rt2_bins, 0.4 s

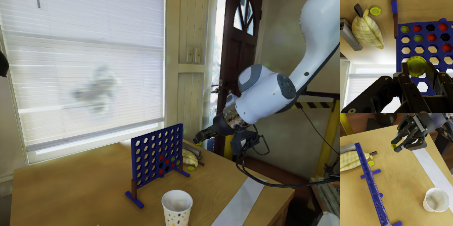R 537 28 217, 70 -28 -66, 38 93 0, 31. Camera 363 636 479, 43 -87 -25, -89 -45 1

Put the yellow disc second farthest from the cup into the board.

0 178 139 166 106 73 137 254
